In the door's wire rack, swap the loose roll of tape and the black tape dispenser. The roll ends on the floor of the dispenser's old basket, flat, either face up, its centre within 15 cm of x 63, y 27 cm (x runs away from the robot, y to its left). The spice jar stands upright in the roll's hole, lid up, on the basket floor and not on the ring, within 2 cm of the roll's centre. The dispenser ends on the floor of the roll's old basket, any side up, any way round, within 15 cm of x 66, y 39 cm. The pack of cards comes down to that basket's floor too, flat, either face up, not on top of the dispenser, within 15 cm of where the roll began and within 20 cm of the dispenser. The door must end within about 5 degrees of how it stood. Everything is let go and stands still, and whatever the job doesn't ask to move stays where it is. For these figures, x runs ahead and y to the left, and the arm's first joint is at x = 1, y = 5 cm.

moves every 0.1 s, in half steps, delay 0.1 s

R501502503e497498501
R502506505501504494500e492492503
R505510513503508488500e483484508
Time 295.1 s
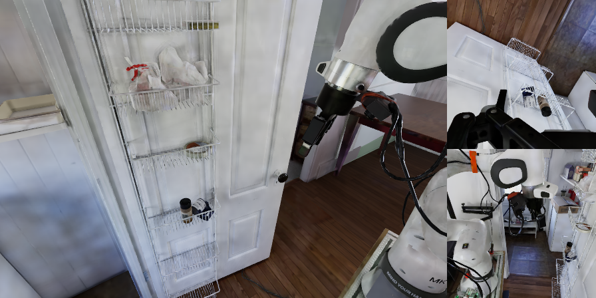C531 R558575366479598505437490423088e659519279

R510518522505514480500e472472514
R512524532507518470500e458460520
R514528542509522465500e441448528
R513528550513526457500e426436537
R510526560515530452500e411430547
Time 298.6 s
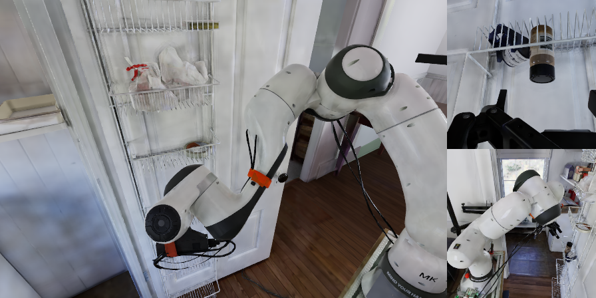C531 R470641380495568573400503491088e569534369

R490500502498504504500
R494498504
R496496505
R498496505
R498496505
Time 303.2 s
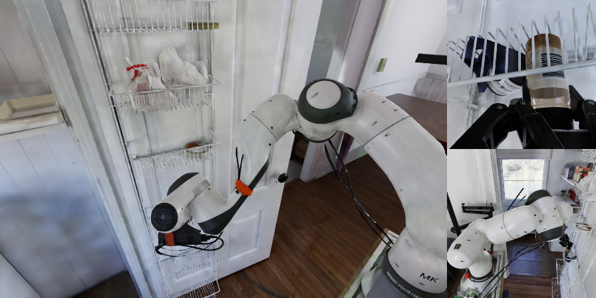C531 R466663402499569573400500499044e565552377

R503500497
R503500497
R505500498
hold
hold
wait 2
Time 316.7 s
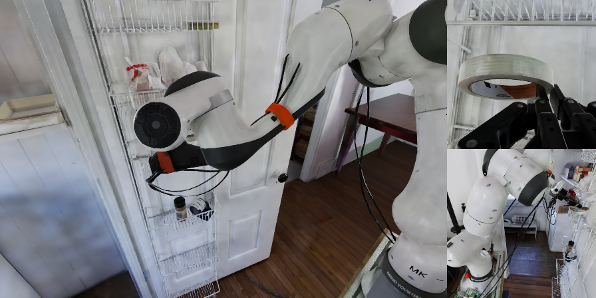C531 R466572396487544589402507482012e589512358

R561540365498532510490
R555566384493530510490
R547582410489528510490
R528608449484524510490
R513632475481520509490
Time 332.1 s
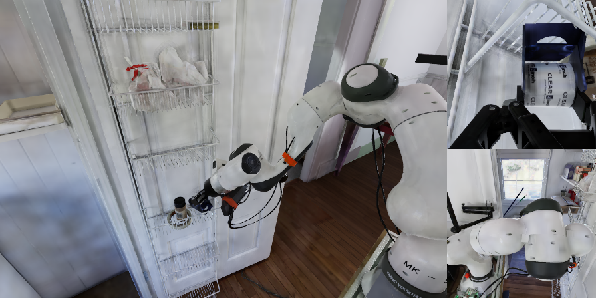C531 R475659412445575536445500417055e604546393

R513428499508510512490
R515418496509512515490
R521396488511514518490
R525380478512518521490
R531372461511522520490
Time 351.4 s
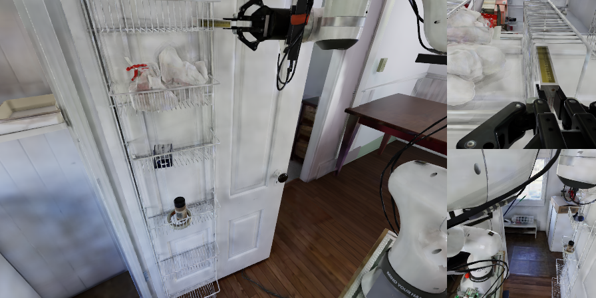C531 R505502413400498490502400499014e663519353

R601506509497518516490
R592530506498514514490
R583548505499510513490
R570584505498504510490
R560612507499500508490
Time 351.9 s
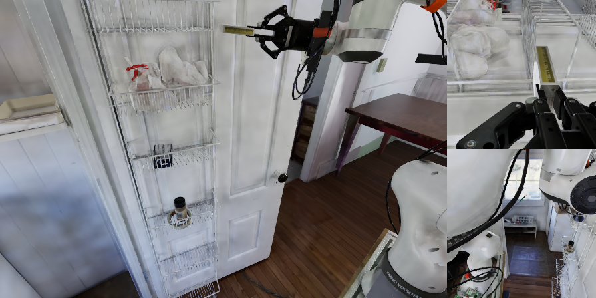C531 R520508416400493502507400499014e676528348

R543644511498494504490
R531662510499488502490
R515670507499484502490
R505670504501480503490
R493666506501478503490
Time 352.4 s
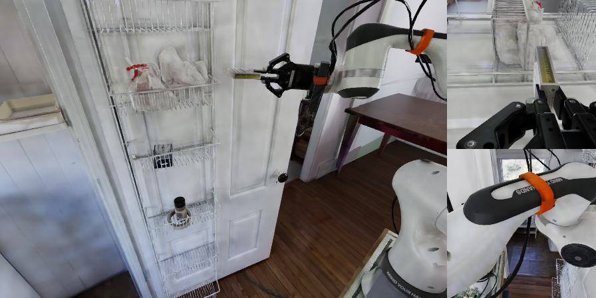C531 R527540418400495499505400500014e683541350

R485664509502476501490
R479662512500476500490
R475662517500478500490
R474648523500480500490
R474636528502482501490
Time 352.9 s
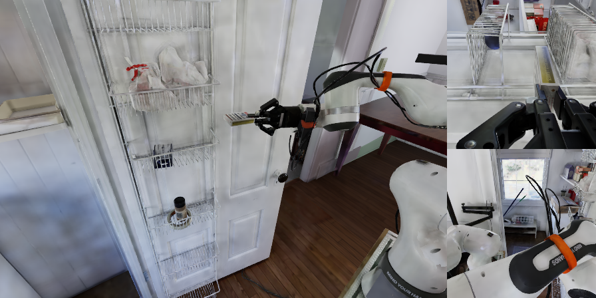C531 R524575416401500486500400501014e682550361

R478610530502484501490
R482592531501486503490
R490550531501490503490
R500520529500494504490
R506498527
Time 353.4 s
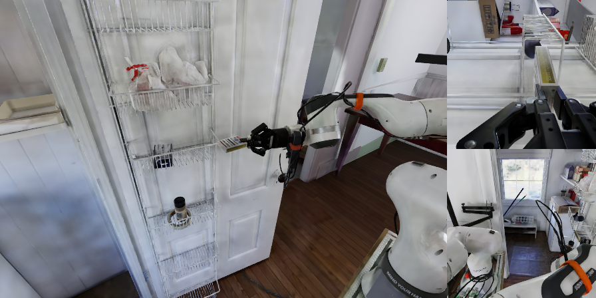C531 R519597417403502478498400500014e676557372

R509490524
R510490522
R510490522
R509494519
R505498513
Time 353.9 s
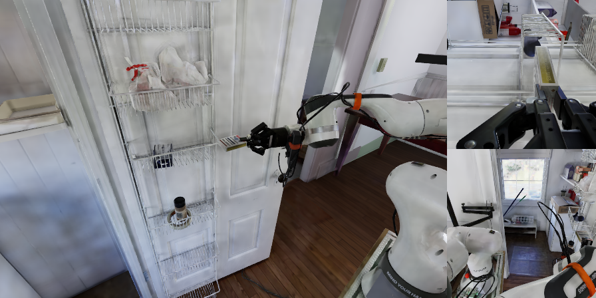C531 R519596419403501477499400499014e676558373

R502500505
hold
hold
hold
hold
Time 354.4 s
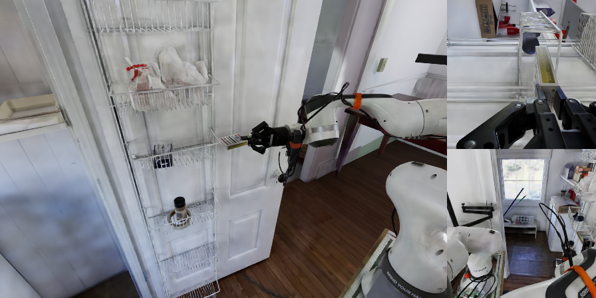C531 R520596420403500476500400500014e676558373

hold
hold
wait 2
R484498493500510500490
R466498483500518500490
R445496471501524503490
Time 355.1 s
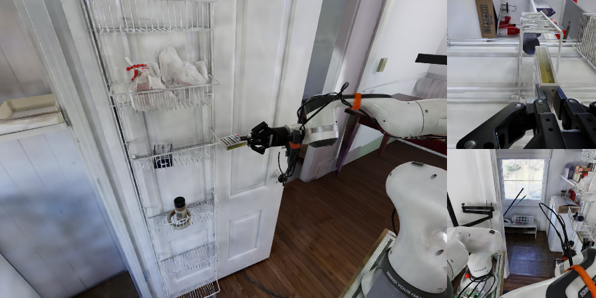C531 R519596420403501477499400500014e675559374

R431490458500526504490
R428492456500520504490
R430492462499516506490
R437496469500508504490
R443500476e461542537
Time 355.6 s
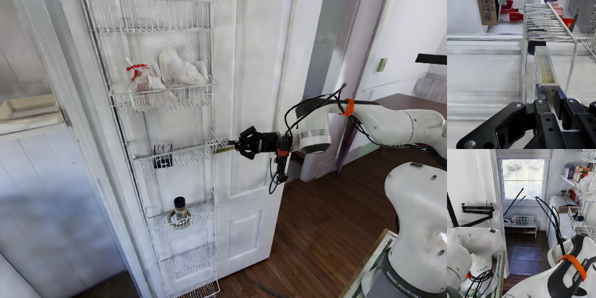C531 R507597414401502487499400499014e672569379

R453504483502502501490
R460506491503500499490
R469506497503498497490
R474508499
R481510498502500495490
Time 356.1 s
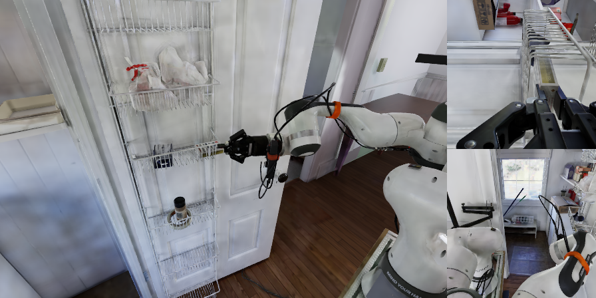C531 R498598410401500485500400500014e666573384

R486512498
R492512499
R497512501
R499510502
R501510503
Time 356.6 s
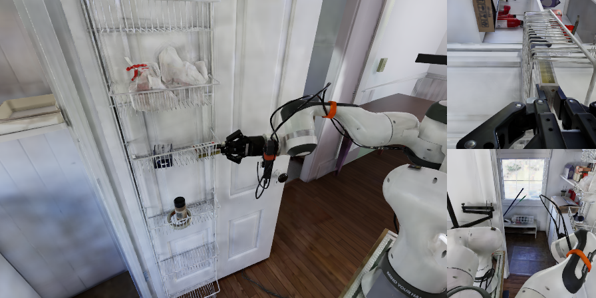C531 R495598409401500484500400500014e664573386

R501510503502502495526
R502510501502502495526
R502508501502502495525
R500506500502500496515
R500504500502500496506
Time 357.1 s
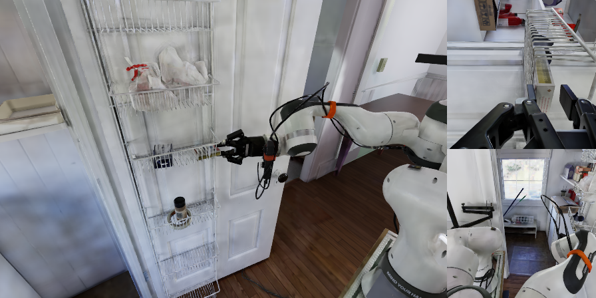C531 R496599409401501485499400500037e663573386

hold
hold
hold
hold
hold
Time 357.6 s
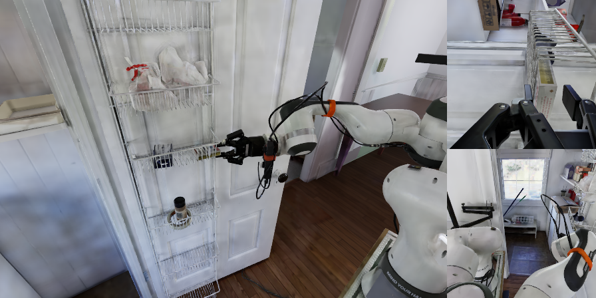C531 R496600409401503485498400499040e663571386

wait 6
R510498502
R522498505
R532498512
R544498515
R547500517
R546502514
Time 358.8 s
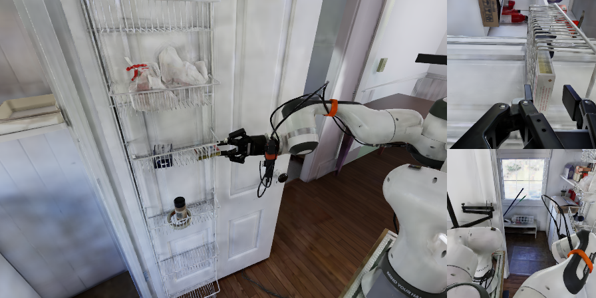C531 R498599412401502487498400499040e665570385

R536512512
R526518510
R514528508500494500500
R505532509500494500500
R496534505502494501500e487498509
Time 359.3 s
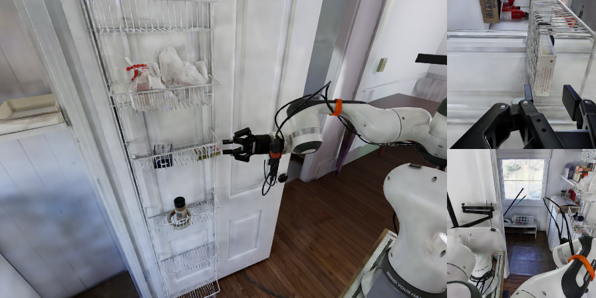C531 R503601416401502488498400500040e667568383

R487532501502494501500
R477522492504494502500
R471512487504494502500
R468506483
R470504484
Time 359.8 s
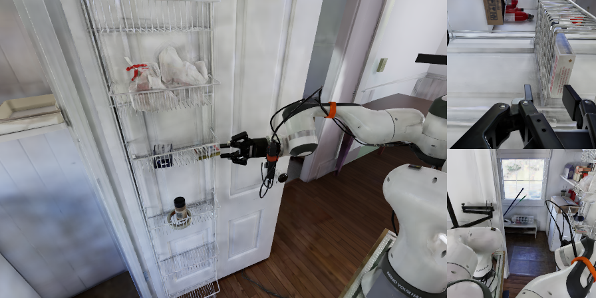C531 R500605416401503486497400499040e664569385

R469504486
R470502489
R467500490
R466498489
R475496493e483520512
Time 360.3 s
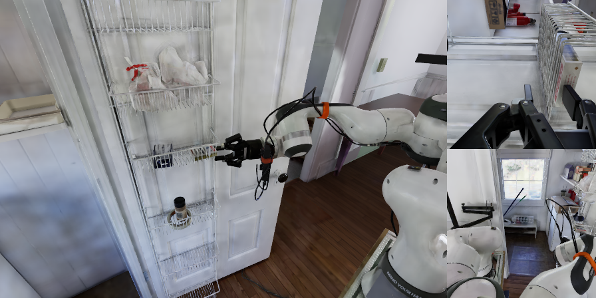C531 R494606413401504484496400499040e660570388

R484496497e490516508
R493496501
R498496504
R500496504
R499496502
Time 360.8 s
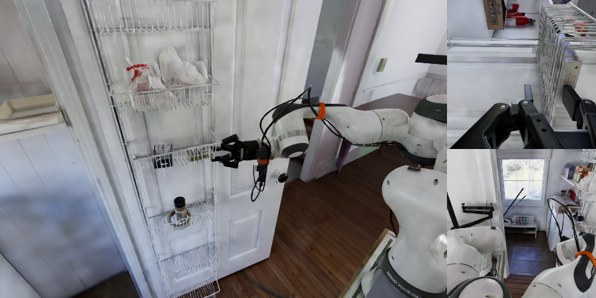C531 R492606412401504484497400499040e658571390

R499496502
hold
hold
hold
R523498504
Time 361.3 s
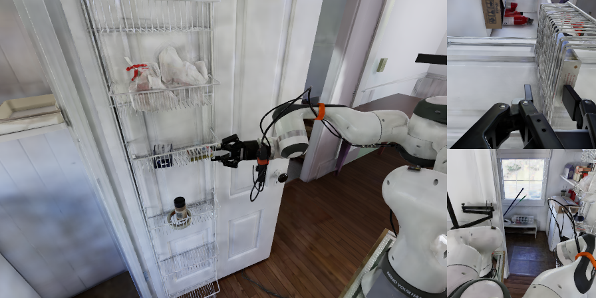C531 R491606412401502485498400498040e658572389

R546496505
R580492508
R610490504
R633490497
R643496490500494496500
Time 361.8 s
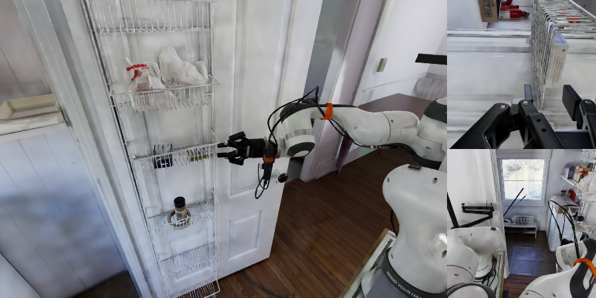C531 R500603417401499488501400499040e665571385

R631504482500492491500
R614512475499490488500
R573518469497488488500
R542522466497488488500e515450467
R516524465497488488500e502466486
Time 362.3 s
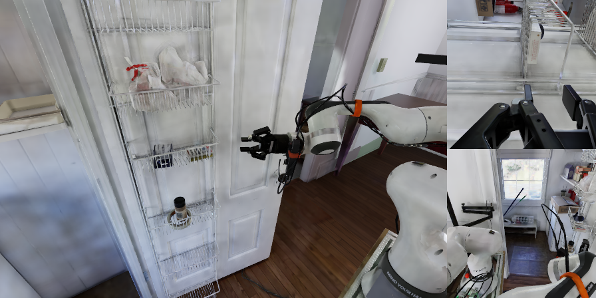C531 R520600420400498490503400497040e678562371

R507522466496488489500
R507520470495490491500
R507520475497490492500
R507518479496492494500
R508512488498494495500
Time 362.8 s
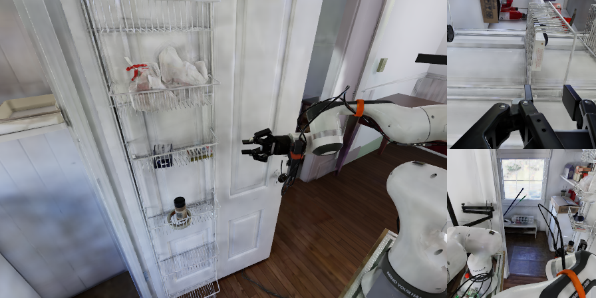C531 R521602417401500487500400498040e678560370

R505506494
R503502497
hold
hold
R501496503
